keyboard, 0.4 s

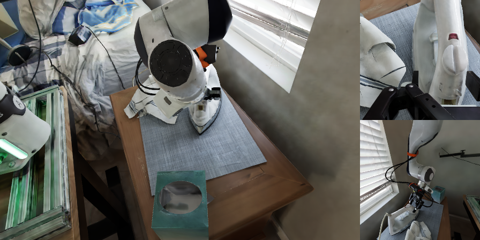R 0 451 499, 12 78 62, 98 0 -18, 66. Camera 546, -9 74 67, 99 13 0

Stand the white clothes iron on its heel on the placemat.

> r1 s1 x59
